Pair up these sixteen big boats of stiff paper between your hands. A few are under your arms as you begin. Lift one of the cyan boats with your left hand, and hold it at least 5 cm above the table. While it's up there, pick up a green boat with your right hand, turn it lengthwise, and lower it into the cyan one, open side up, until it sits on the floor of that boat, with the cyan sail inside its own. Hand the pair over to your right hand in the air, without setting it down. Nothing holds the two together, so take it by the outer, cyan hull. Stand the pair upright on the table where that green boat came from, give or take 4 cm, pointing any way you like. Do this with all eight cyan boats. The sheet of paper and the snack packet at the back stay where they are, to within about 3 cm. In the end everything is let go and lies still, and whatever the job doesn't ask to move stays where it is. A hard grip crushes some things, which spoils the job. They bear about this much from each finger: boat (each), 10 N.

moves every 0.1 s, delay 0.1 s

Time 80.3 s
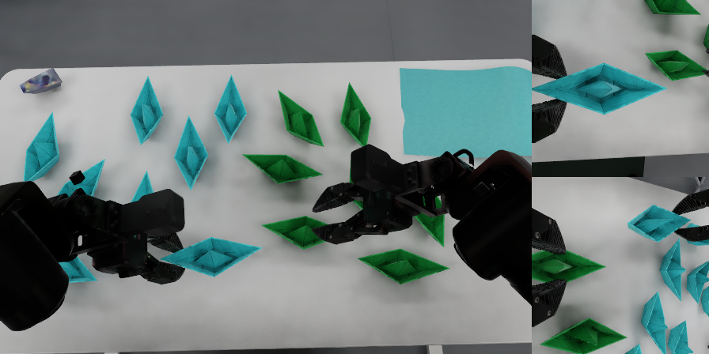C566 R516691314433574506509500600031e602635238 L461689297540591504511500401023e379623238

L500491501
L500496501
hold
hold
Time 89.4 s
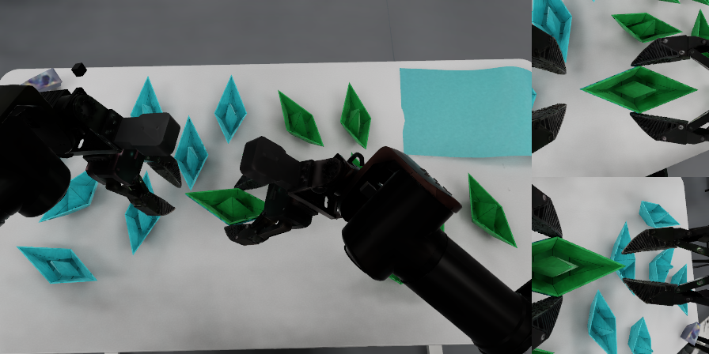C566 R483687317431571513518499598067e582643248 L453684322540591496489501401037e385618252

R559507497500491498500 L444501497500474500500
R564512496500490497500 L440501496499470500500
R554527496499493497500 L436501495499468500500
R540537498499495498500 L438501495500469500500
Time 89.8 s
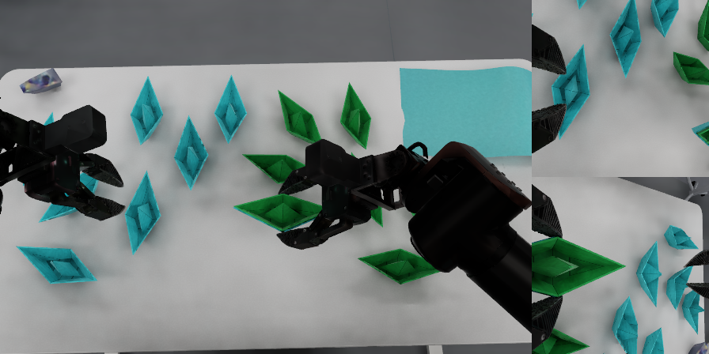C566 R505691315431573504504498600067e595638244 L430685322539591513531500405037e375613239

R522545495498497499500 L437501495500469501500
R511548496 L438501495500469501500
R503538496 L446501495500473500500
R502527496 L453501496499477500500
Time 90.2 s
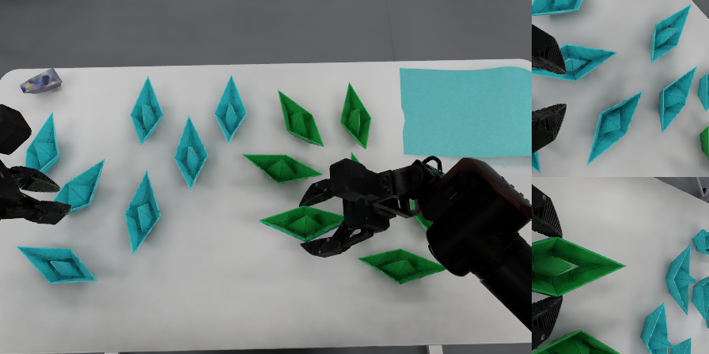C566 R510705315432573501500498600067e596639241 L408685322531591527564501423037e370608229

R501515498 L468509497499485500500
R501510497 L481516499500492501500
R501506498499500500514 L493520498499497500500
R501505498499500499511 L499518498
